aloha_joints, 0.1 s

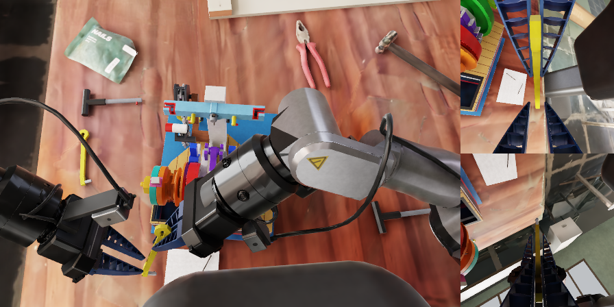R joints -58 -45 45 -119 79 -66 -92, 222 93 213, -30 74 -61, -88 3 47, 7. L joints -76 91 -86 -118 -33 -60 -25, 200 138 168, -35 -68 -64, -89 3 46, 20. Camera 134 -7 775, 37 -3 -93, -7 -100 0
[-1.320, 1.590, -1.496, -2.066, -0.575, -1.047, -0.444, 0.20, -1.017, -0.789, 0.779, -2.072, 1.373, -1.147, -1.613, 0.07]

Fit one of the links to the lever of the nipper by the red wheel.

[-1.315, 1.584, -1.501, -2.077, -0.581, -1.030, -0.449, 0.20, -1.017, -0.789, 0.779, -2.072, 1.373, -1.147, -1.613, 0.00]
